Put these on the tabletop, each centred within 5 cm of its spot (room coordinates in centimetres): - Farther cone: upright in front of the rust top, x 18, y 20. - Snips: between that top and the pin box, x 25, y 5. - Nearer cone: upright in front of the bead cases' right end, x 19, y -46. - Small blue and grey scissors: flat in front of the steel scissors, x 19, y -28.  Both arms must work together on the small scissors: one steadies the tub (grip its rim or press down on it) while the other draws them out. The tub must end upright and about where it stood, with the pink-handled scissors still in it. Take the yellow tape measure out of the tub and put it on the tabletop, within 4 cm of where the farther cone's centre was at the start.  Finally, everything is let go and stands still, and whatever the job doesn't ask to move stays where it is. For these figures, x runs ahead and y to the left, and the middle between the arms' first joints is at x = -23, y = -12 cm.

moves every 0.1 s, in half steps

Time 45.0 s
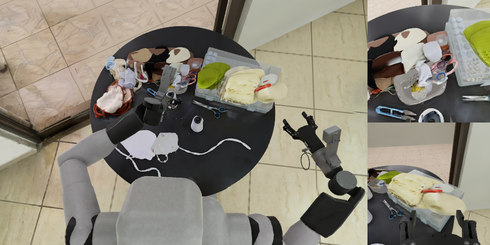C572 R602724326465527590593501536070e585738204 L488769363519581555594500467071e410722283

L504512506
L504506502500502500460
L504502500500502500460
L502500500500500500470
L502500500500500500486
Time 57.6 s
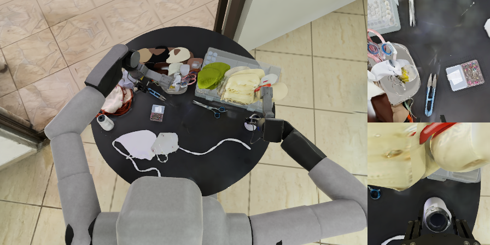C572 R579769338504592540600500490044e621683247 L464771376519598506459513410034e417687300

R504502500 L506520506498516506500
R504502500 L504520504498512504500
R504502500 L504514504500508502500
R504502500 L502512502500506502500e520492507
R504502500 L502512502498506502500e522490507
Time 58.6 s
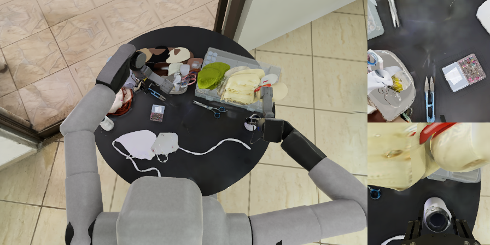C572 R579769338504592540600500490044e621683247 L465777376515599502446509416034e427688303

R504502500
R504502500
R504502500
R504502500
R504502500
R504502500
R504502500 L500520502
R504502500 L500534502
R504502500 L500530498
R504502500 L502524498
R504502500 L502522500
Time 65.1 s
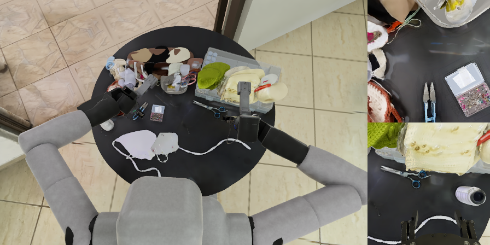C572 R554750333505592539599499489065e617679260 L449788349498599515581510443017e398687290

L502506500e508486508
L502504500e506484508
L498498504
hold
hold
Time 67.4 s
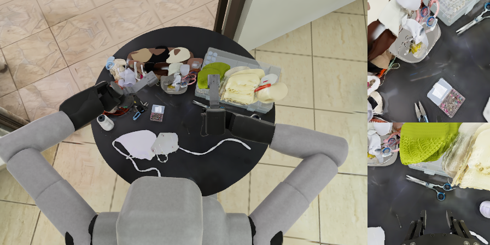C572 R531751343509589545600492496036e599678284 L460773354532592524556502417021e390677284

R433506528504496494500 L529492522513524481500
R431508528504496494500e429492552 L527494521511526481500
R431508530504494494500e426492548 L527496521511526481500
R438510535504494492500 L529496522511526483500
R440512539504496492500 L529496520511526483500
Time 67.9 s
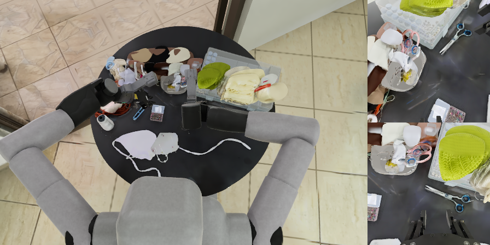C572 R516753350512587548599487499036e584677295 L468770359552582524536504407021e391679285

R446520541504496492500 L531496522511526481500
R450526545504494494500 L529496522511524481500
R461534548502496494500 L531496522513524481500e521536517
R469538552502498494500 L533498524513526481500e527540519
R479538549502498494500 L533502522509524481500
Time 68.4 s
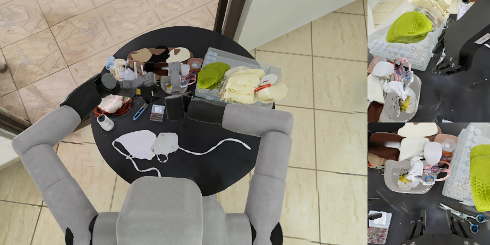C572 R504759364515584552598481503035e567681302 L478768365572568516511511401021e397686289

R486536543 L527504523509520485500
R492530534500498496500 L521506519507514490500
R495524526 L521508517505514490500
R497520520e486528501 L521508517505512490500
R497518518e490530501 L517510517506510492500
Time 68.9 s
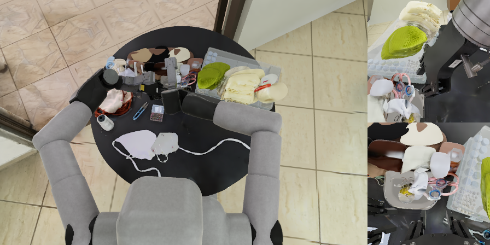C572 R502765372516583553598478504035e561685303 L484769369580559508498517401021e406694294

R497518510 L515508511504508494500
R496514508500500498500 L513506511502506496500
R496510508 L511504509502504496500
R496510508 L509504510504504496500
R498510508 L508506508504504496500
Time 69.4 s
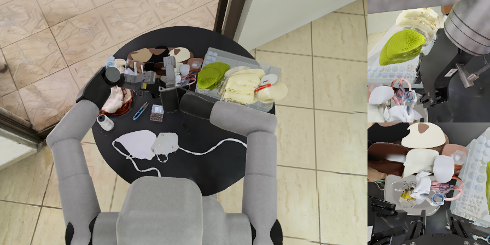C572 R501767375516583553597478504036e558688303 L487771371583556505493520402021e413698297

R500510508 L510506507502504496500
R500510504e498518498 L506504506
R502506502e502516498 L502502504
R500506498
R504504500
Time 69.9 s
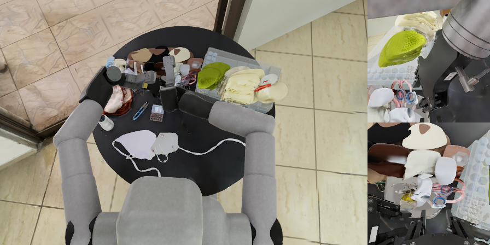C572 R500768376516583554597478505036e558690303 L488771371584555504491520402021e417700298

R504504500
R502504498
hold
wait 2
R508512506 L500514504500502500494
R513520511 L498524506500502502494
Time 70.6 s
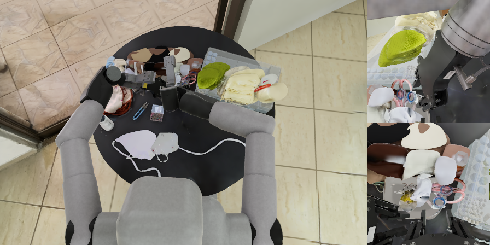C572 R501769377516583553597478504035e558690303 L488773372584555504491521403018e419702298

R515524509 L500528506
R512520507 L500520504
R508516506 L500516504
R504514506 L502514502
R502514506 L502512502
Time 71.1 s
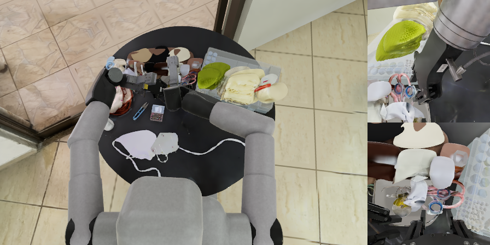C572 R504773379517583553597478504035e558692303 L487777373583555504491521403016e425706298

R500512504 L502512502
R500512504 L500512504
R498512504e494516498 L502512502
R498508502e496514498 L502506502e512506499
R496504498
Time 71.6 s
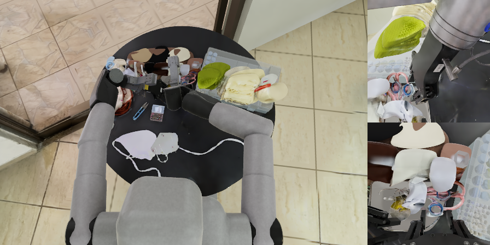C572 R504775380517583553597478504035e557694302 L488780373583555504491520403016e431709298

R498502498
R498502498
hold
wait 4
R498500498500500500482 L500500500500500500490
R498500500500500500482 L500500500500500500490
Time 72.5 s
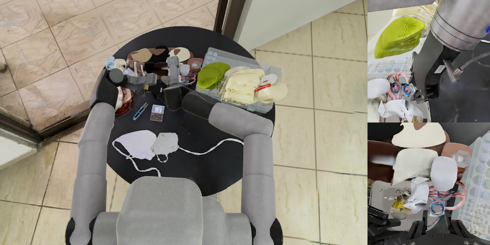C572 R504775380517583553597478504029e557694302 L488779373583555504491520403008e432709298

R500500500500500500488
R502500500500502500489
R502500500500502500489
hold
L498502500500500502506
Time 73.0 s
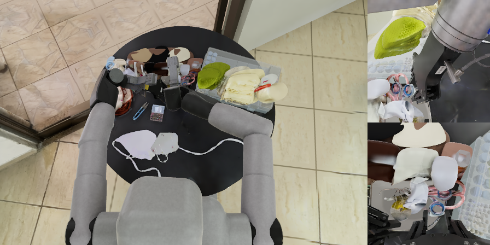C572 R504775380517583553597478504029e557695302 L488779373583555504491520403005e432709298

hold
hold
hold
hold
R506496498510500495490
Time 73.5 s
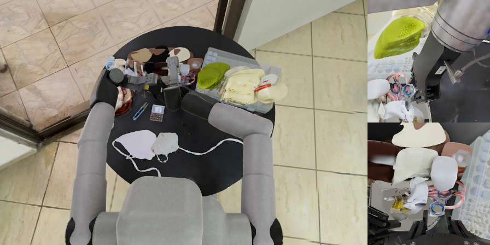C572 R504775380518582554597477503029e557695302 L488779373583555504490521403005e431709298

R510492495520500493490
R513490489527496489490
R517488489531494484490
R517488487529494478490
R517486489527496475490
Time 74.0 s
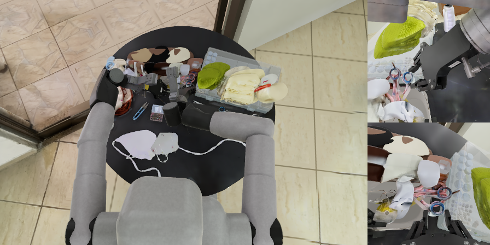C572 R509771379528562573593463496029e558695302 L488780373583555504490521403005e431709298

R512476491516498471490e466484506
R508470492508500468490e429428516
R506458498502504470490
R508446504501504472490
R506442492503498486490
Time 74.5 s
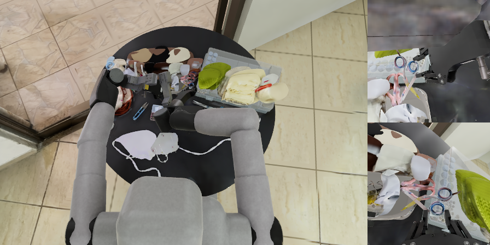C572 R512766375543553573582443493028e544681303 L488780373583556504491521403005e431709298

R501442476504492496490
R497464450502488502490
R499478440502486506490
R501490444500486504490
R503494444500488506490 L500500500500500500514
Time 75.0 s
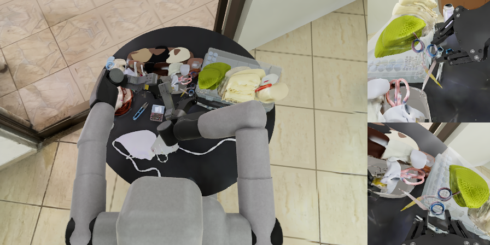C572 R511760363535554577584446500028e545669303 L488780373583556504490521403005e431709298

R503500436499486510490 L500500500500500500514
R504502430499484510490 L502498502500500498510
R506500454498490506490 L504496502
R520510461495498516490 L506482500498492500500e422456500
R534518458494502530490 L504470496494484504500e380428496
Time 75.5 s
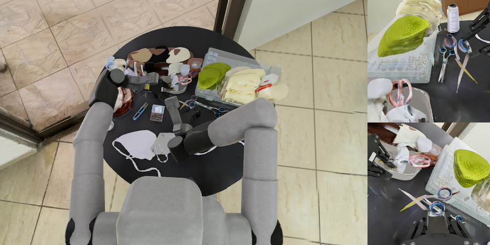C572 R513762348521559578591458507028e553664302 L488779374582556507495519402018e426706298

R532514468495502520490 L495474486494490506500e410442495
R535516474493504520490e574514492 L497470488492486504500
R537520474492506532490e599522485 L502468496488474507500
R552532463488510537490 L500470498486472509500
R552530461488510537490 L504476500486472509500
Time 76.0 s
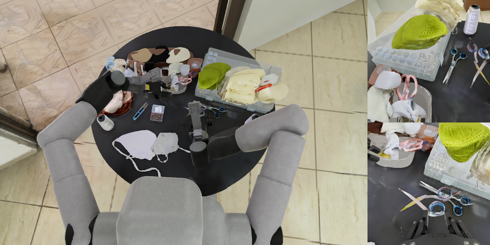C572 R523768341507568573599485505028e575668297 L487774373575564518516509402018e408693295

R554530461488510535490 L504484502486472509500
R554530463490510535490e633548431 L504486502486472509500
R552532465490510535490e636558413 L504488504486470509500
R556538461486512537490 L506488504488470509500
R546540469491510526490 L506490506488470509500
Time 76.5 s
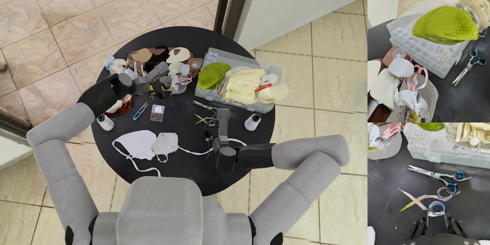C572 R535776333490574567599516498028e603677281 L486773373561574529543501410018e404688294

R543546476495508518490e560546431 L506492506486470509500
R529548482497502510490e541554446 L508492508486470509500
R527550489 L512492507486472507500e512512505
R510528493 L512492505486472507500e516518507
R502508498e511524481 L512498505486470507500
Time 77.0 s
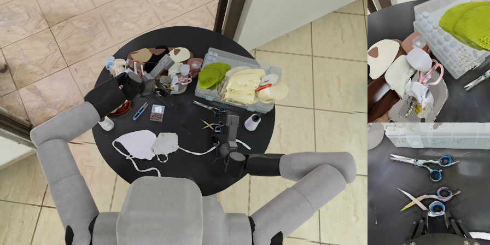C572 R541785329487575565598522495028e610685273 L485773374545583535565496424018e405689295

R496498500500500500514e515526475 L514500503486470507500
R500500500500502500510 L514498505486470507500
R500472494498500500507 L510498507486470507500
R501446490494500500500 L510500507486468507500
R498452498e526498455 L512500507492482502500
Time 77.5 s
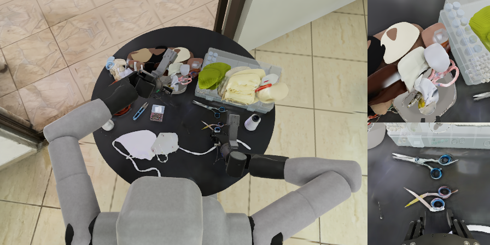C572 R541780328487577563598521494037e613685267 L485773375526590534585496447018e413692298

R497454512494498502500e520500463 L512500505494488500500
R500460506484500501500 L506502506492482502500
R497448518488500501500 L510500505492484502500
R497452520492500500500 L510500505494488500500
R499466516 L506500506496490500500
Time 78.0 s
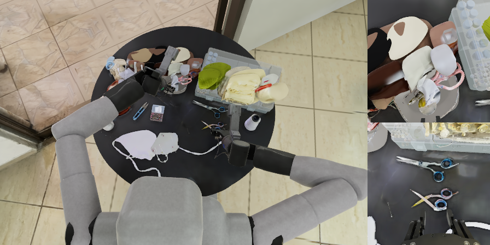C572 R541772329487584553597521491037e616682262 L485773375518593532591497458018e418693300

R499472512498498500500 L508502506494488500500
R498478506494498500500 L510502505494486500500
R501476512498500500500 L510502505494486500500
R503478512498500498500 L508502506494488500500
R503480510 L508500506494488500500
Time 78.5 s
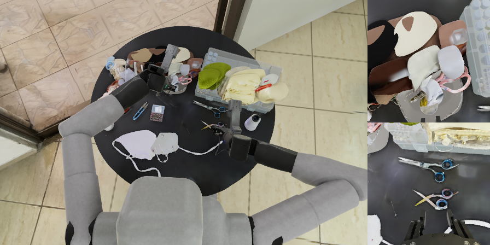C572 R540768329487587548597520490037e616681262 L485774375512595529595498468018e423693301

R501484510500500500500 L508500506496492500500
R500490506 L510502507494484502500
R500494506e504512494 L508504508490474505500
R500494506e504514494 L515502509490476503500
L512502507492482502500
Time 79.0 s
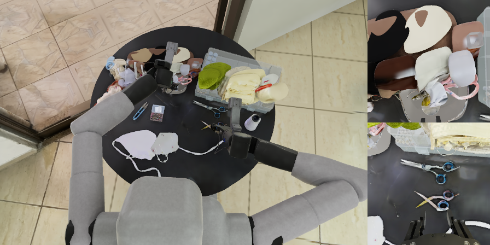C572 R540767330486587548597521490037e616682262 L486775376503597524598502483018e431694303

R504498502 L508502506496490500500e526520499
R502498502 L510500503e510520497
L512504499498498494500
L508504500
L508502500
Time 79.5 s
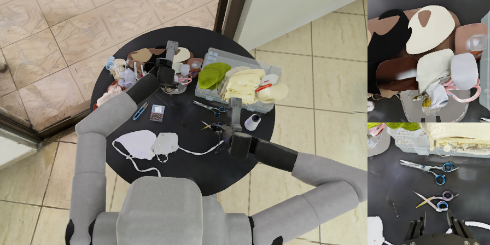C572 R540767330486587548597521490037e616682261 L486774377501597523599502485018e434696303

L508502500
L506502502
L504502500
hold
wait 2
L500506500500498500500
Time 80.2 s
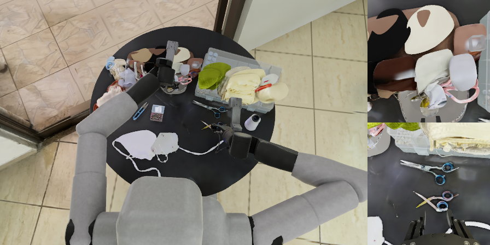C572 R540767330487587548597521490037e616682261 L487775377502597523599501486018e435696303

L500512500498496502500
L500516500
L500516500496496502500
L498516500496496502500e520522495
L498514500498496504500e520524495
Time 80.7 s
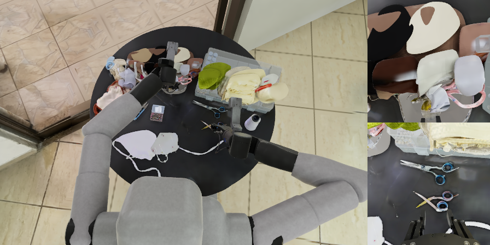C572 R540767330487587548597521490037e616682261 L486778377499598521599503489018e439699302

L504518496
L502516498496496502500
L500516500496496502500
L500516500496496502500
L498514500
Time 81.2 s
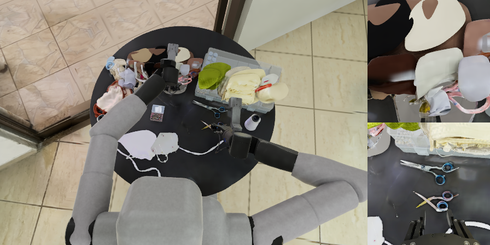C572 R540767330487587548597521490037e616682261 L487782377498598519600504492018e444700302

L500508504500506508500
L500504508505514512500
L505500510505516512500
L501500510503514512500
L505498510502506506525
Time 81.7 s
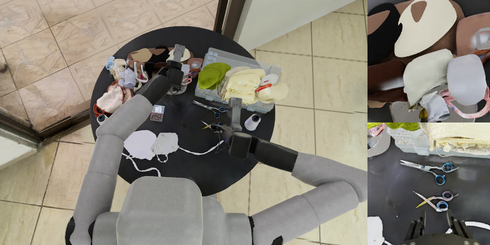C572 R540767330487587548597521490037e616682261 L488783379492597521598512482022e449700302

L505498510502500502525
L505500510502500500516
L508500508
L498502502496500502500
L492504498492500502500
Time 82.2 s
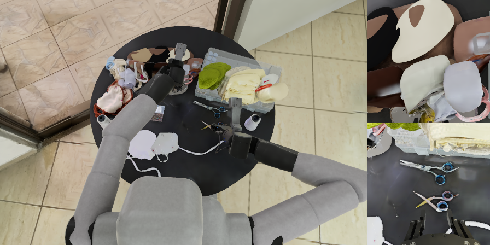C572 R540767330487587548597521490037e616682261 L489783380492598521598512482042e454699301

L488506497492498502500
L486504497494498504500
L492510498
L496514498
L498518498
